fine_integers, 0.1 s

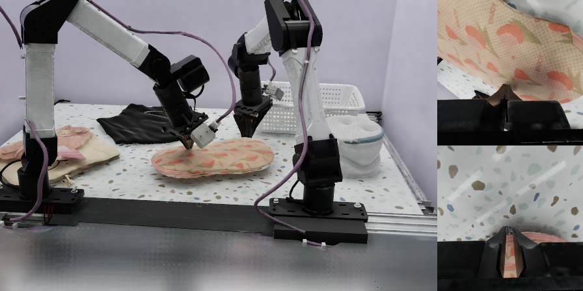R 379 -146 41, 22 -13 -97, -57 -82 -2, 13. L 221 -3 69, 24 -35 -91, -64 64 -42, 0. Camera -948 -181 547, 92 8 -37, 9 -100 1
37868,-14603,4145,29180,-9170,3884,1347,22096,-297,6935,-11171,27646,-6493,0

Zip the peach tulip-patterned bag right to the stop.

38095,-15288,3939,28946,-8751,4022,1072,21041,1316,5697,-11290,27998,-5204,0
